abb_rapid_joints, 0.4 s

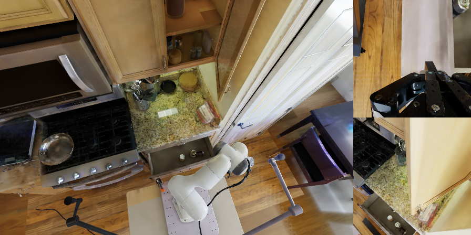R joints -63 73 -9 -94 53 131 -32, 218 -414 -210, 33 47 -82, 92 2 38, 0. Camera 4 59 1400, 42 -11 -90, -25 -97 0
MoveAbsJ [-63.0,73.3,-8.8,-93.9,53.1,130.8,-32.4], vmax, fine, tool0;
g_MoveTo 0.0;

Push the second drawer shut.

MoveAbsJ [-65.5,78.3,-3.5,-86.7,56.6,131.0,-36.5], vmax, fine, tool0;
